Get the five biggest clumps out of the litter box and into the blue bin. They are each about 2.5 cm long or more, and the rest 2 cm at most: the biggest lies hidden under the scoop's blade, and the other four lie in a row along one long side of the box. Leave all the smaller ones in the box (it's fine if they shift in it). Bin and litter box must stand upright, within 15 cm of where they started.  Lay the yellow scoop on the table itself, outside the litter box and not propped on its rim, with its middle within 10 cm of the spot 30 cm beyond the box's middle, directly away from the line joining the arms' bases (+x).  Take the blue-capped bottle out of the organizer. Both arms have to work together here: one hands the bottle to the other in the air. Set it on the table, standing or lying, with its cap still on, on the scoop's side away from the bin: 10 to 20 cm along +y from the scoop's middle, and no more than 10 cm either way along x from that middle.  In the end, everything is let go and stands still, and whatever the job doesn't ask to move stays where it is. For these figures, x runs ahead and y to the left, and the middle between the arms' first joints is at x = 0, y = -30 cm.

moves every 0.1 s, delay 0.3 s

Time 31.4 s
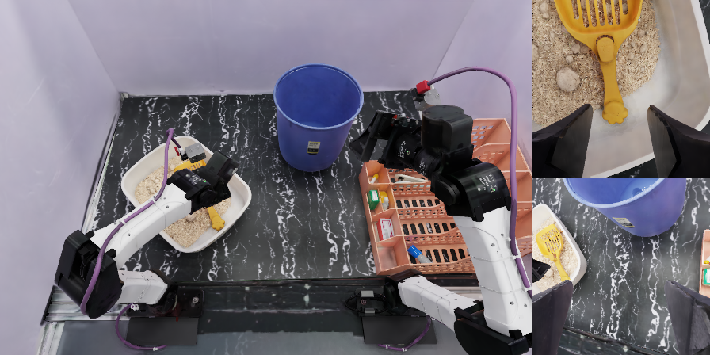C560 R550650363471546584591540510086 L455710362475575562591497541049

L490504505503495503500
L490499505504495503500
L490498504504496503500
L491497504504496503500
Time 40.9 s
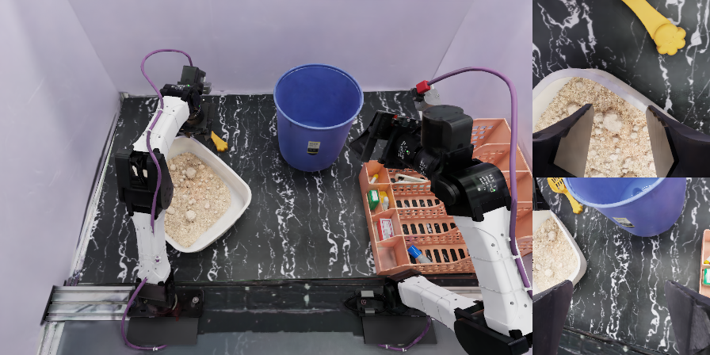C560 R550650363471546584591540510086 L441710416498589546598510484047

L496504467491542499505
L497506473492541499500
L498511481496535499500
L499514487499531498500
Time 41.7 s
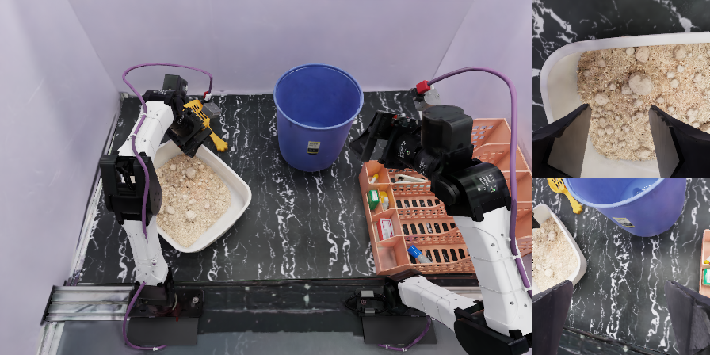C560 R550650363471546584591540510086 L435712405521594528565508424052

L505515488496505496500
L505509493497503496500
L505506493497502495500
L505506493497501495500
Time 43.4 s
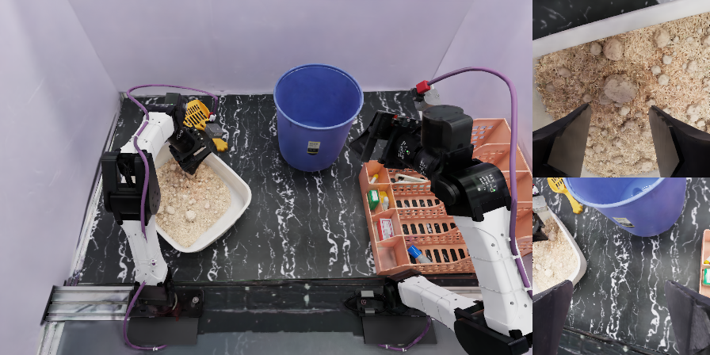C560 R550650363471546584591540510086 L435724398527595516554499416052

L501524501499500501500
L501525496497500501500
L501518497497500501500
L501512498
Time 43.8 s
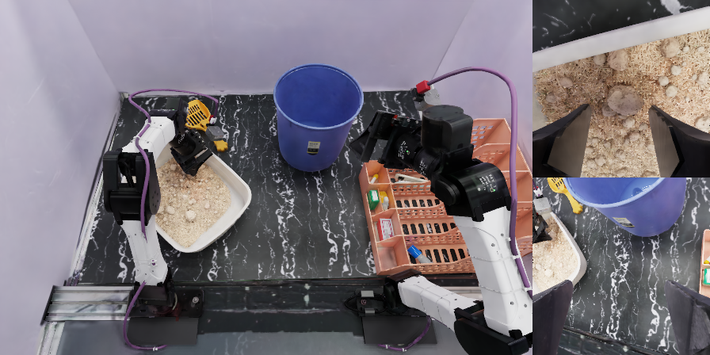C560 R550650363471546584591540510086 L435728399528594519554501416052

L501507500499500501489
L501506501499500501489
L501506500499500501491
L501506499
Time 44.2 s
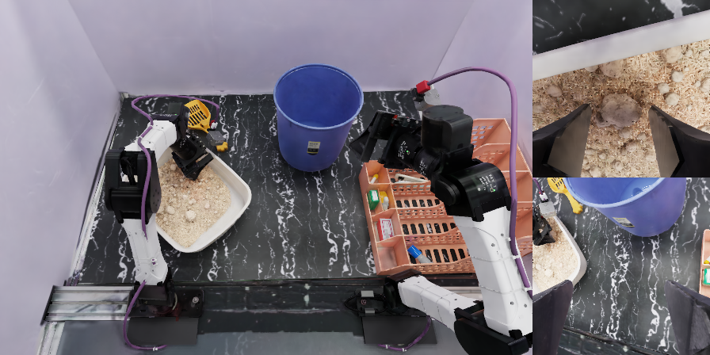C560 R550650363471546584591540510086 L435732398528595518554500416050

L501506499
L501505499
L500503500
L500501500499500501460
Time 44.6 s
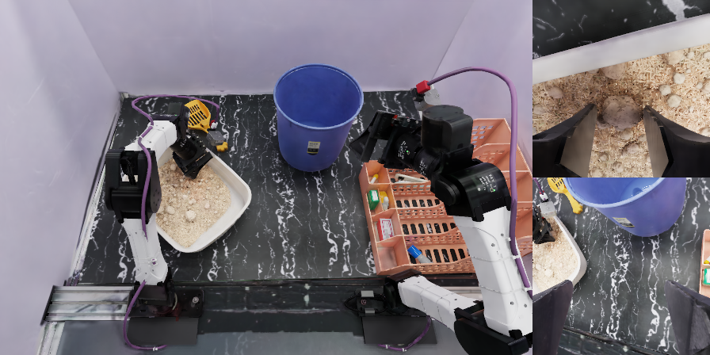C560 R550650363471546584591540510086 L435733398528595517554500416042

L499500500500499501460
L499499500500500501468
L499499500500499501467
L499499500500500501467
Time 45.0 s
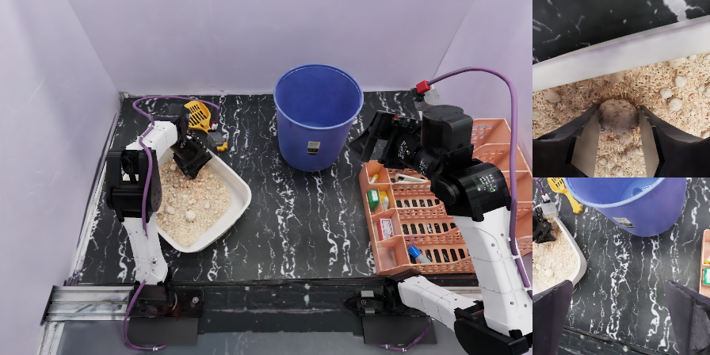C560 R550650363471546584591540510086 L435734398528595517554499416033

hold
hold
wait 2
L500488492496500500490
L500478485493500500490
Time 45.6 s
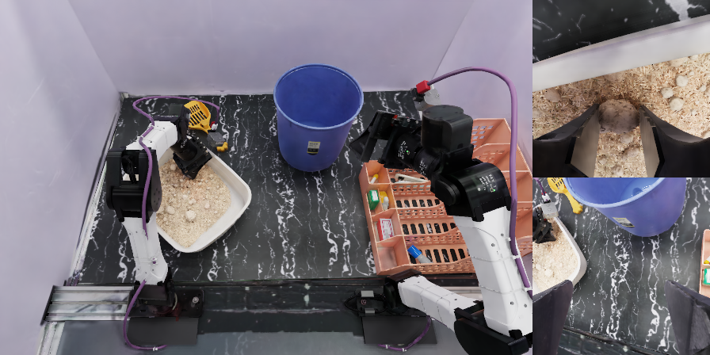C560 R550650363471546584591540510086 L435734398527595517554499416033

L500468490495500500490
L501461499500500499490
L502462507504500499490
L502465510506500499490
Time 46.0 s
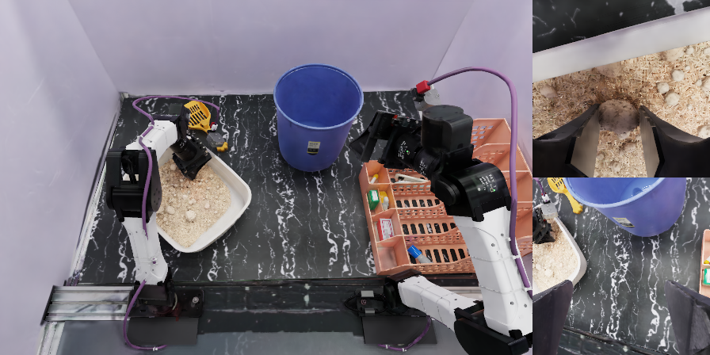C560 R550650363471546584591540510086 L435732395526596512555495416033

L502471508506500499490
L502475506505500499490
L502479504505500499490
L502480505505500499490
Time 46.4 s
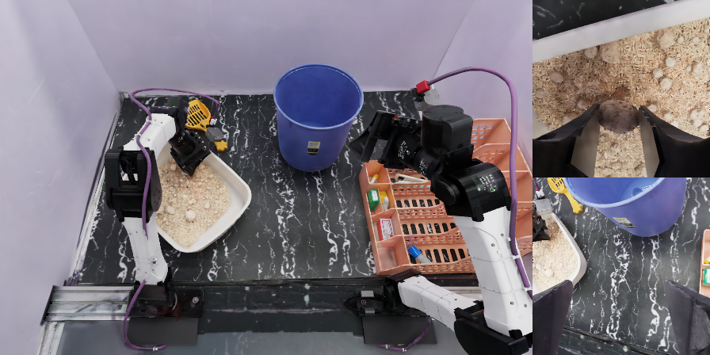C560 R550650363471546584591540510086 L435727397526596513555496416033

L502480505505500499490
L502480505505500499490
L502481505505500499490
L502486504504500499490
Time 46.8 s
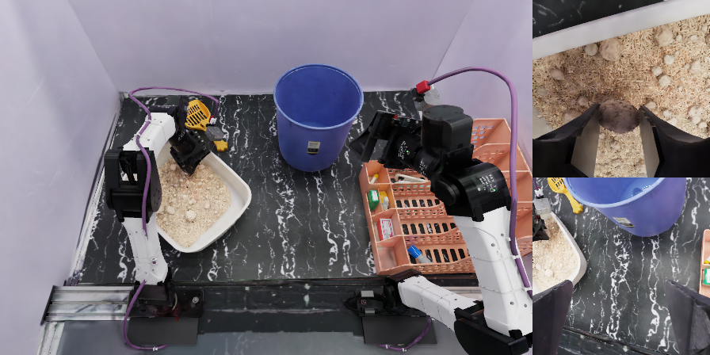C560 R550650363471546584591540510086 L434726397526596513555496416033

L502494502
L502502500
L502505499
L501505499
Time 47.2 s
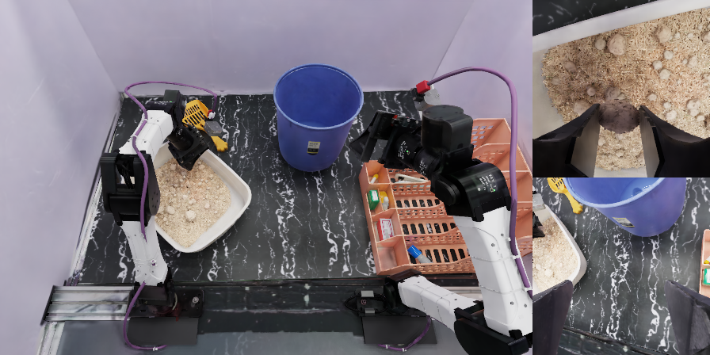C560 R550650363471546584591540510086 L435720398526595518555501416033

L501504499
L501504499
L501504500
L501504499
L501504500
L501504500
L501504500
L501504499
L500504500
L500503500
L500502500
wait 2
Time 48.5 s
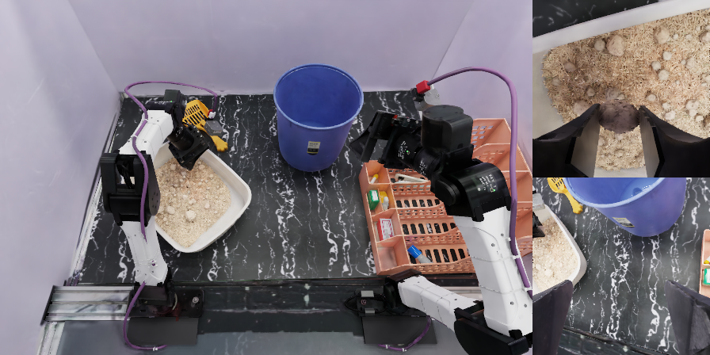C560 R550650363471546584591540510086 L435721398527595517555500416033

hold
L510483497500498493490
L520466495500495485490
L524439498506493480490
L524416503513491477490
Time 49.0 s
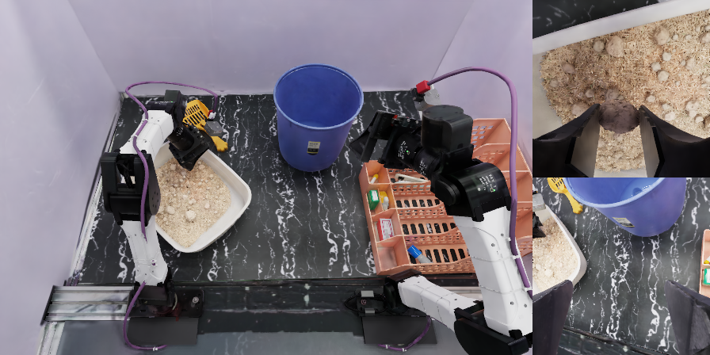C560 R550650363471546584591540510086 L435721398527595517555499416033

L522396511522488476490
L520385518527486475490
L520381527532484474490
L522382535535483473490
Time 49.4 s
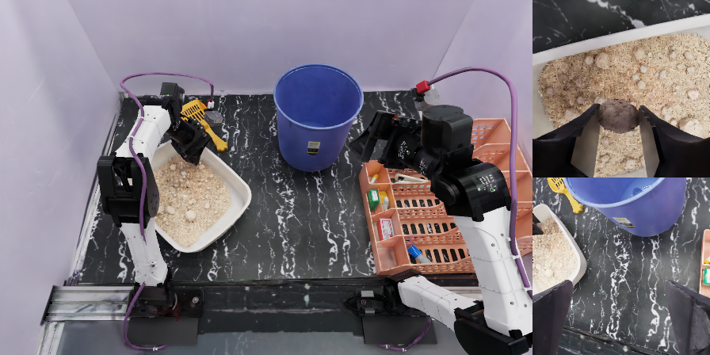C560 R550650363471546584591540510086 L442710399541589522558493419033

L526401525529483476490
L528416514524483480490
L540425512521486484490
L553430515519489487490
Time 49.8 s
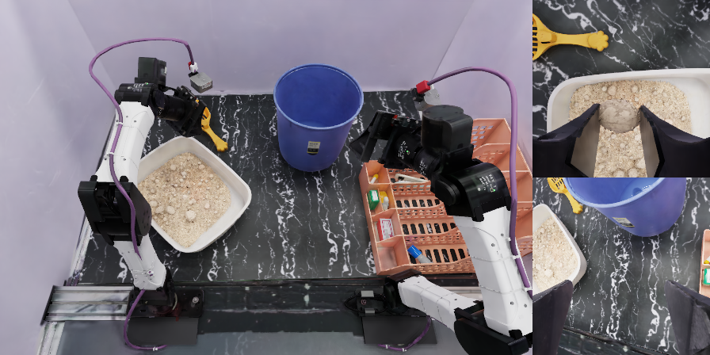C560 R550650363471546584591540510086 L447680404553568550569500427033

L564439522518490489490
L567443530518490490490
L569455533517490491490
L570468533514490492490
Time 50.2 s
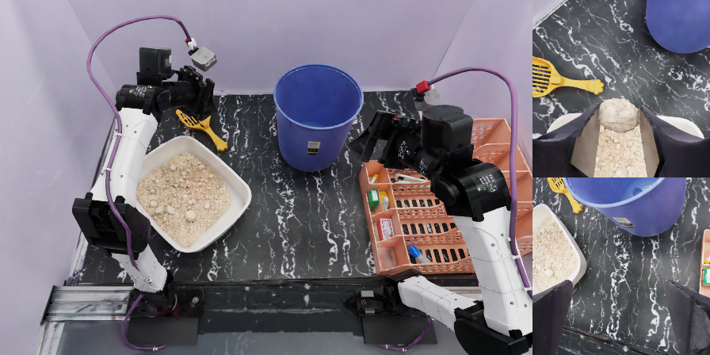C560 R550650363471546584591540510086 L462662405557551564575499434033

L570475532513490492490
L571475533514490491490
L572476531515491490490
L574478530515492490490
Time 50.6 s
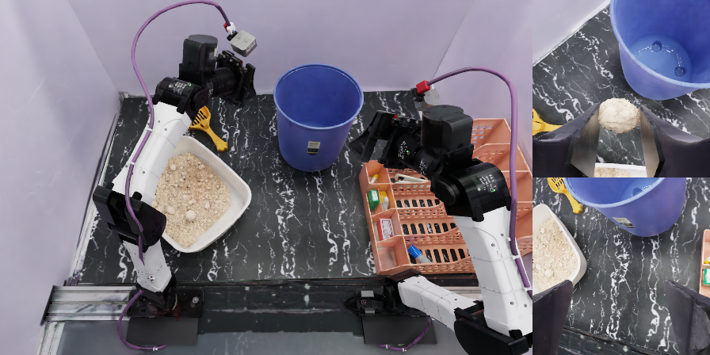C560 R550650363471546584591540510086 L487655410560540569575500434033

L570495528512494492490
L566510527509496494490
L548527527505496497490
L533534528503495498490
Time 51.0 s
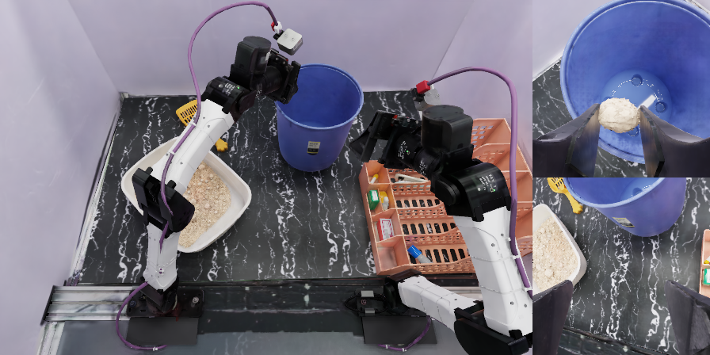C560 R550650363471546584591540510086 L517657416563532571574501433033

L516533525502494499490
L508527521502494500490
L504516517503495499490
L503516515503495500490
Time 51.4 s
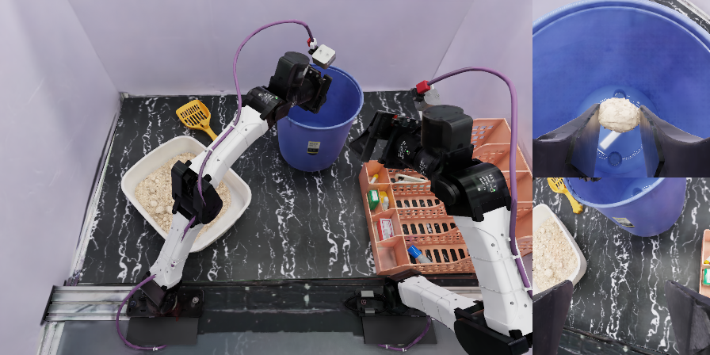C560 R550650363471546584591540510086 L532676421563538568573499432033

L501511513503495500490
L500505511503496500490
L498501508503496500514
L496499506502496500514
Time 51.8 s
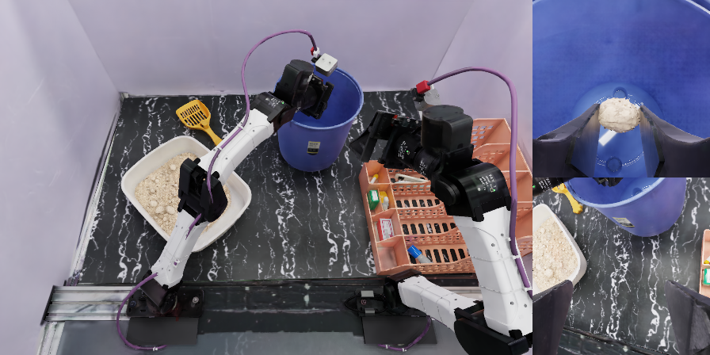C560 R550650363471546584591540510086 L533681423562539568574499432033

L497491507504496499514
L498486509505496498500
L498486508505496498500
L498486508505496498500
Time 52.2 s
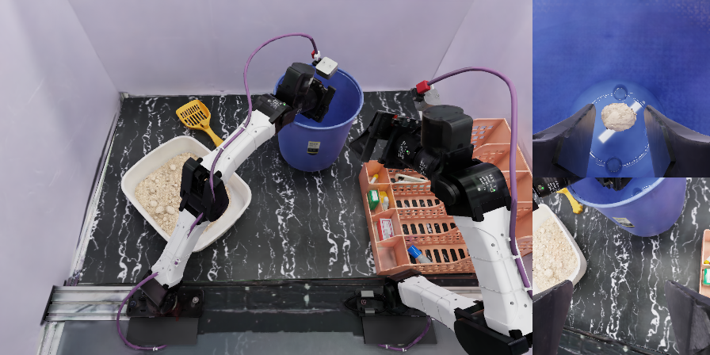C560 R550650363471546584591540510086 L534684423562541567574499432046

L498486508505496498500
L498486508505496498500
L498486508505496498500
L499486508505496498500
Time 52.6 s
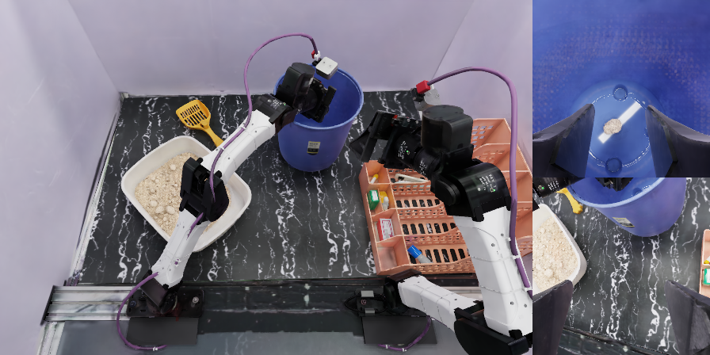C560 R550650363471546584591540510086 L534684424562541567574499432046

L500488507504497498500
L500491505503498498500
L501497502
hold
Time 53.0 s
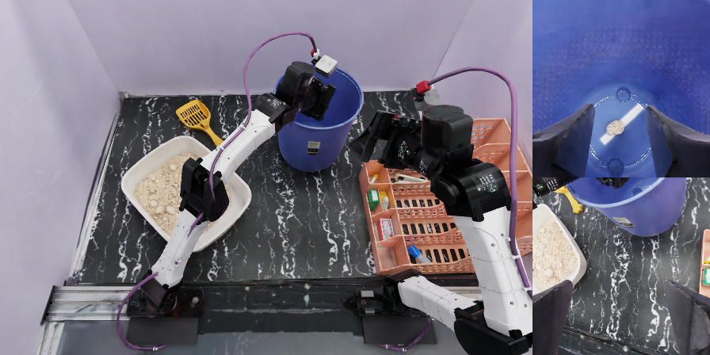C560 R550650363471546584591540510086 L533682425560538570576501435046

L500503499
L500504499
L500505498
L500505498
